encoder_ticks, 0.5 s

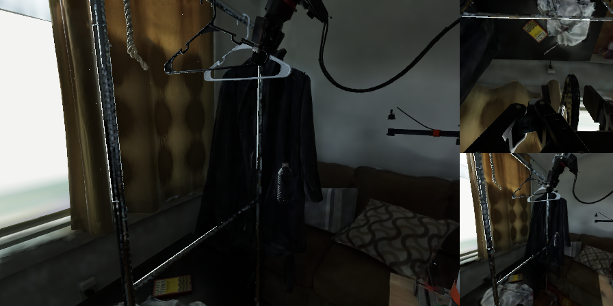R joints -6 -17 6 -87 3 96 -4, 514 25 975, 43 3 -90, -7 100 0, 42. Camera 185 595 838, 59 -78 -19, -80 -60 -1
1980,1849,2115,1054,2084,3138,2006,42

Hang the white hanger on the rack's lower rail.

1979,1716,2057,993,2103,3146,1962,62
